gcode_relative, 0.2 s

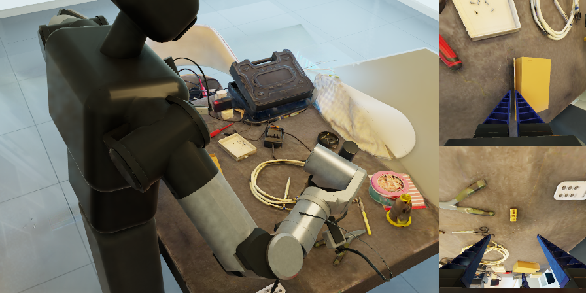R 338 -218 74, 0 21 -98, -100 0 0, 103. L 272 237 35, 20 -46 -86, -26 -88 40, 12. Camera -250 -803 1019, 40 66 -63, 86 -52 0

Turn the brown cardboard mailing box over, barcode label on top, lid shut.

T2 G91 G1 X-0.5 Y-0.5 Z-2.9 A0.0 B0.0 C0.0 S12.0
